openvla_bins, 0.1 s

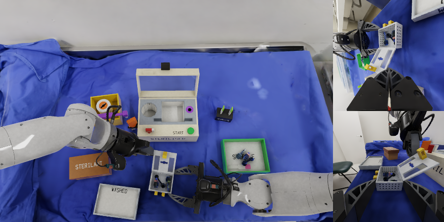R 22 232 772, -95 -4 31, 16 -92 37, 60. L -43 133 771, 69 37 62, -70 16 69, 0. Camera 825, 0 -37 -93

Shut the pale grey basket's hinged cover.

128 128 128 128 128 128 54 127 132 121 128 128 128 0
